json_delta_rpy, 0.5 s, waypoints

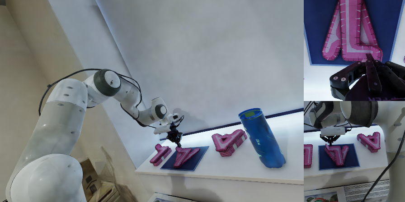R 640 237 56, 0 0 -100, -12 99 0, 1. Camera 39 -464 421, 63 78 -2, 69 -57 -45

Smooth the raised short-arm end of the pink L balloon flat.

{"arm": {"position": {"x": -1.0, "y": 26.9, "z": -27.6}, "rotation": {"roll": -0.2, "pitch": 0.0, "yaw": -0.2}, "grip": 0.00}}
